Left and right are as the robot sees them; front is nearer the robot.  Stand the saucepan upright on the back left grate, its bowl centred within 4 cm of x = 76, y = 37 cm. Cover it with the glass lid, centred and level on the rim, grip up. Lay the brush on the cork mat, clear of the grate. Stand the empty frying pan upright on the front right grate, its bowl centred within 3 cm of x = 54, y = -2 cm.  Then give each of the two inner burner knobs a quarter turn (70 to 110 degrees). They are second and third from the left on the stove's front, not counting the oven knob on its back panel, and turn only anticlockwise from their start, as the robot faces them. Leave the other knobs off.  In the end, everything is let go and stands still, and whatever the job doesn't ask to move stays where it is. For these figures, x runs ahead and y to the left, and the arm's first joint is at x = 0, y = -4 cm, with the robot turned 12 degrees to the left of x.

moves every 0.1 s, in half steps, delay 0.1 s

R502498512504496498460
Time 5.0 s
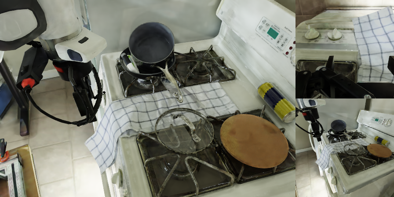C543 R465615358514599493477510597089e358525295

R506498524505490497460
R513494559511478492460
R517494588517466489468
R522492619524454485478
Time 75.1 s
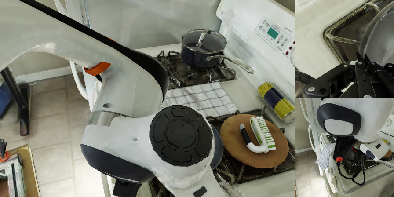C543 R516636325507593536525463590005e407517299

R514510501
R514508501
R513508502
R513508502
R513508502
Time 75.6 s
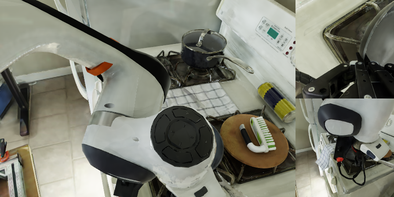C543 R517636325508593536524463590005e407517300

R513508502
R510508502
R506508499
R502508499
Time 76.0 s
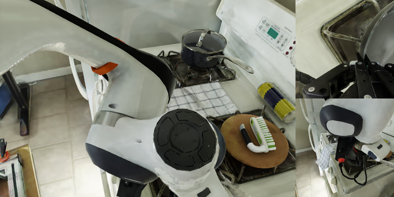C543 R518637325508592537523462589005e409517301

R497508499
R495508498
R495508498
R496506497498500501518
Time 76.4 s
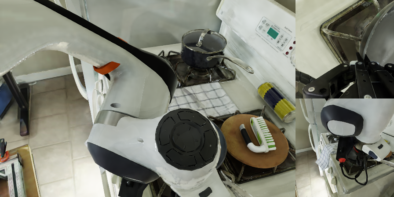C543 R519637325509592537523462589005e409517301

R497504499498500501518
R497494495498500501517
R499480494500500500508
R491452487497496499500
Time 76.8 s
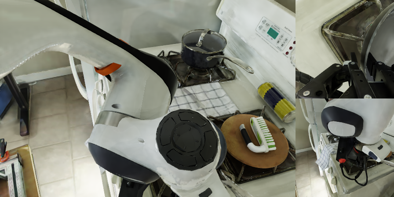C543 R519637325508593536523463590023e409517301

R483432480495492498500
R449426481485480497500
R421426487478470496500
R390450502471462493500
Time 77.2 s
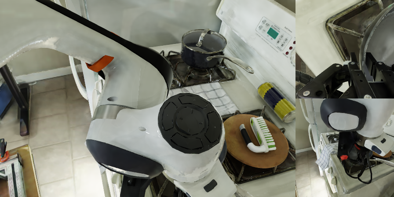C543 R517631323507595529513470594023e404517298

R363476511466456491500
R341512521465456489500
R330536524467458488500
R337560521471466488500
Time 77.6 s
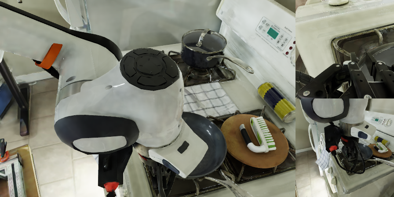C543 R500632327505599513488487598023e392518293

R344584517476474488500
R376602509483484489500
R402610502489490488500
R439602496493496490500
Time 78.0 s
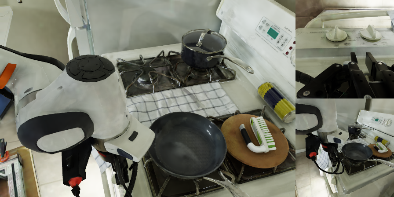C543 R480647331507600505475497597023e385518291

R465592494494500492500
R487574493494502494500
R499562494494502497500
R503544494495502498500
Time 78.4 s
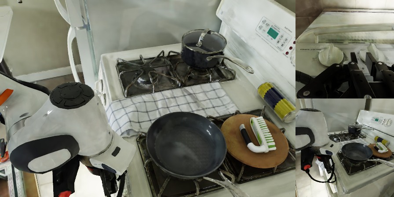C543 R476660332509600505474498596023e391517296

R504530495
R504514498
R504502500
R505494502
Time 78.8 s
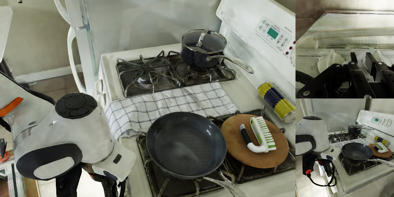C543 R476665331508600503474499596023e397516300

R505490502
R505490502
R504492503
R501492502
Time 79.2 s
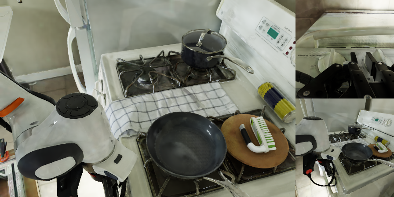C543 R476665331509600503474500597023e398516300

R498494501
R498494501
R497496499
R497496499
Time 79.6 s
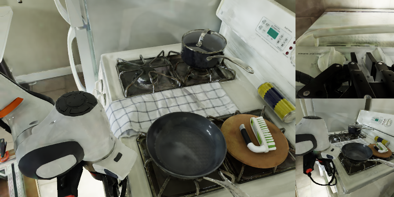C543 R477664331510600503475500597023e397516300

R496498497
R494500497
R494502497
R494502497
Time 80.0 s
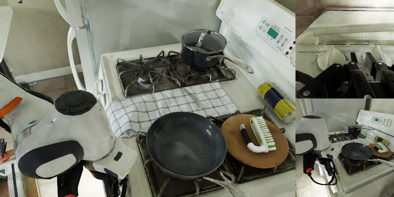C543 R477664331510599503475500597023e397516300

R494502497
R496502497
hold
hold
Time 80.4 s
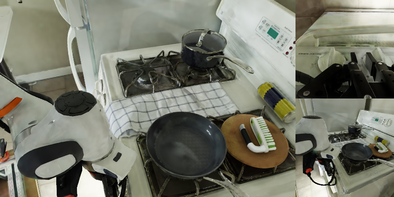C543 R476664331509600503475500597023e397516300

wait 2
R498498505
R497498508
R495498516
R494498523
R493498529
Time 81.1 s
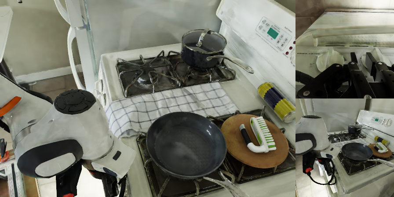C543 R476664332510600502474500597023e396516300

R492498531
R491500534
R490502537
R490506537
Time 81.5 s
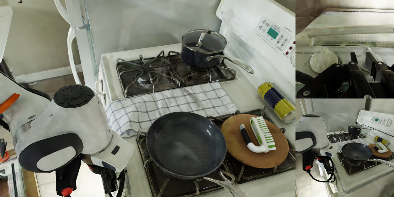C543 R475663335510599502474501597023e396516301

R489508535
R491514530
R491518525
R493520522
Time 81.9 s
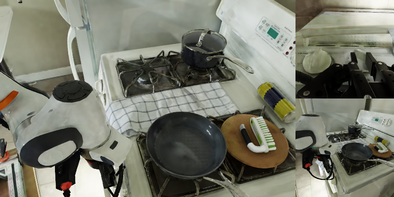C543 R474664338510599502474501596023e396516301

R496522518
R498520517
R499518516
R501516515
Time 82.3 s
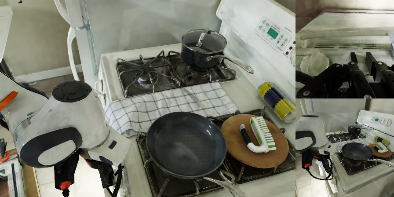C543 R473665338509600502474501596023e397516302

R501514515
R501514515
R502512512
R502510508
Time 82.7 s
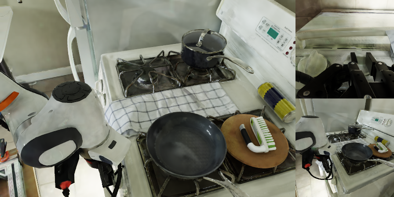C543 R473666340510600502474500597023e398516303

R504506503
R500500500
hold
R500498500
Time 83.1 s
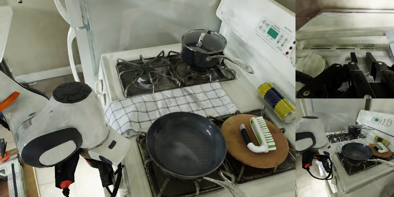C543 R473666340510600502474500597023e398516303

hold
R497494499
R497488499
R489470508
R482452517
R469430539
R459414560
R451420596
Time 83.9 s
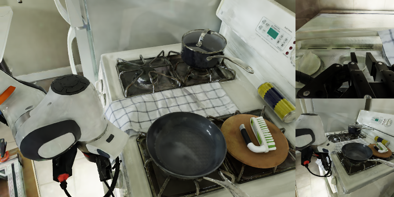C543 R470661345509600502474500597023e393516300

R448432620
R448450641
R451464651
R456474657
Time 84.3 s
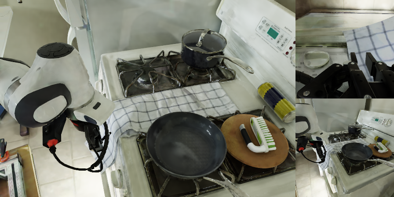C543 R461653366511599505474498597023e389517300

R460482659
R465490661495502503500
R470496661493502504500
R483512652493502504500
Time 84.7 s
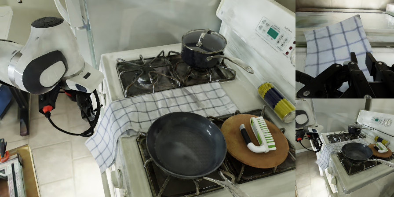C543 R453651390511599505474498596023e394516309

R497526640493502504500
R512540609493502504500
R524550584494502501500
R531552554493500499500
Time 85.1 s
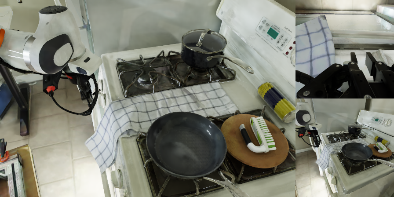C543 R450656409509600504475498597023e403518323

R532548535
R529534521
R527520513
R529504507
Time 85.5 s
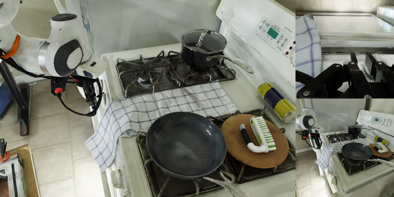C543 R450665413507600502475499597023e409521332

R529492503
R530486500499500494500
R529484498499500494500
R529484498499498494500
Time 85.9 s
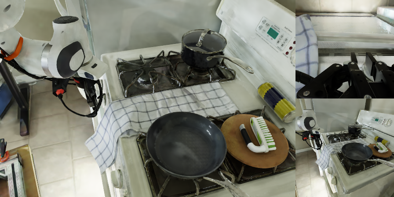C543 R450666413507600502475499597023e411521334

R528484497499498494500
R525486496
R517488493
R508492494
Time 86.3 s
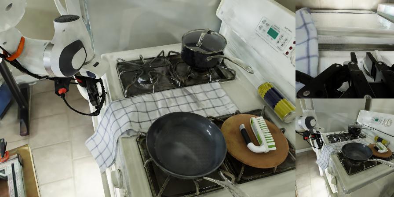C543 R454664414509600503475500597023e411521334

R502494495
R497494495
R497494495
R496496497
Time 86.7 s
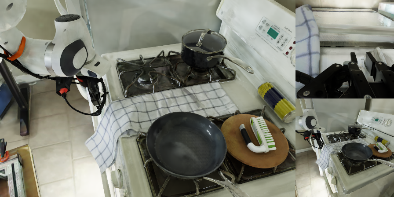C543 R454664413510599502475500597023e411521333

R496496497
R496500497
R496500500
R496502500
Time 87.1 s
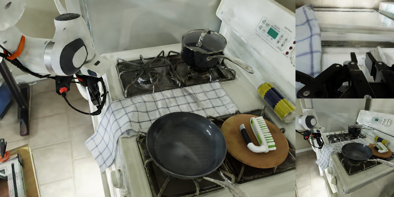C543 R454663413510599502474501597023e411521333

R496502500
R496502500
R496502500
R496502500
R496502500
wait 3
R499500503
R499500507
R497498515
R496498522
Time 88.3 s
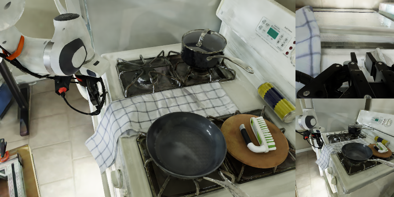C543 R453664413510599502474501597023e410521333

R495498530
R498498535
R501500536
R501504536
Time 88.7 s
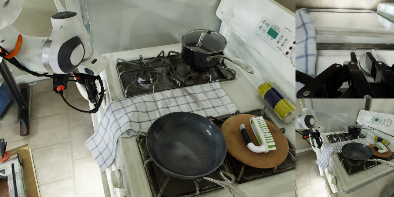C543 R452663416510599503474500597023e410521333

R503508535
R503512535
R504514537
R503516535
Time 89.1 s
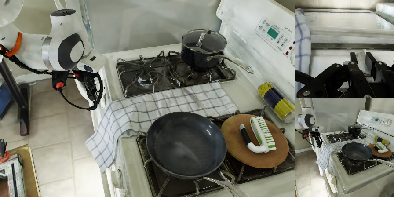C543 R451663419510599502475500597023e410522335

R503520532
R505522527
R505520522
R506520520
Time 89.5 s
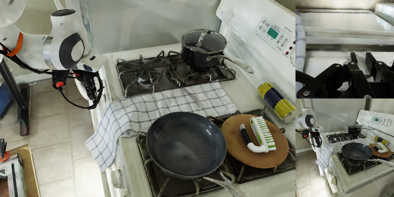C543 R450664420510599502475501597023e411522336

R508518519
R508514519
R509512518
R509512518
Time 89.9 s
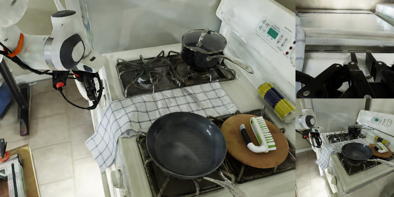C543 R450665420510599501475501597023e412523337

R509510518
R508510516
R507508512
R504506507
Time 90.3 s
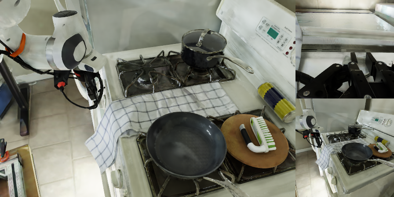C543 R450666422510600502474501597023e413524338

R504502503
hold
hold
R502496499502500499540
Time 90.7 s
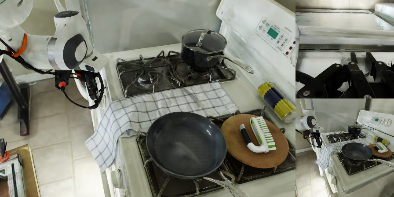C543 R451666423510600502475501597023e413524339

R499492498502500499540
R492478493500500500540
R484464486500500500540
R463446472500500500537
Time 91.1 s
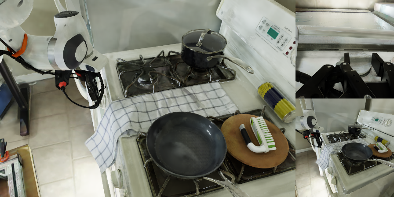C543 R451666423510599503474500597051e412523338

R438430456500500500529
R408424424498502501520
R386424400496502502511
R378430384
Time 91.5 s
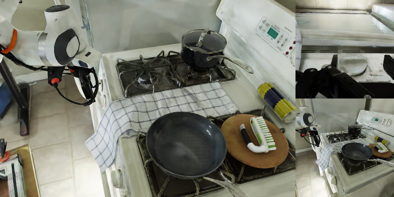C543 R443659420510599503474499596080e406520331

R377436375
R400448388
R422460403
R451472429
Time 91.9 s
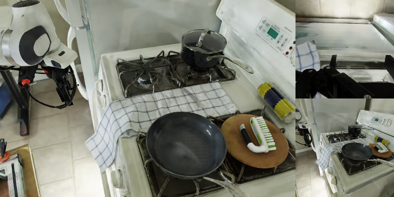C543 R428652409510599503473500596080e395516318

R470482448
R482490462
R484494470
R483494473
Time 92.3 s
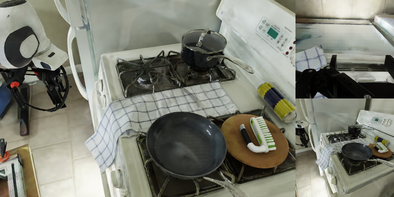C543 R426650405511599503473500596080e391516312

R484494474
R486494478
R492494484
R495494491
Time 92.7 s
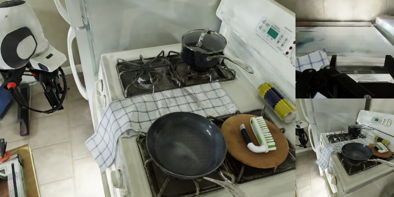C543 R424650403510599502476501597080e390516310

R500498496
hold
hold
R502502504
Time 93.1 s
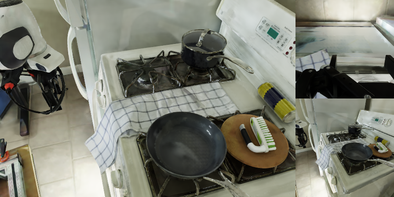C543 R424649402510599502475500597080e389516308

R502502504
R502502504
R502502504
R502502504
R502502504
R502502504
R502502504
R502502504
R502502504
R502502504
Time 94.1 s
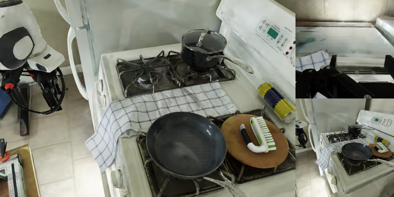C543 R424650401510599502475501597080e389516308

R503500505
R503500505
R502498504
hold
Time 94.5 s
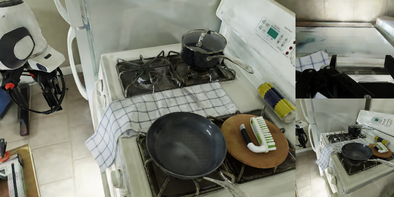C543 R424650402510600502475501597080e389516309

hold
hold
hold
hold
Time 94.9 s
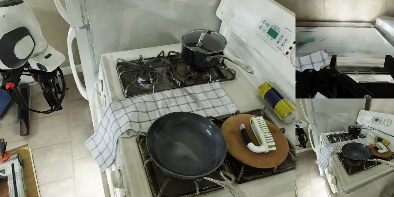C543 R424650402510600502475501597080e389516309

hold
hold
hold
hold
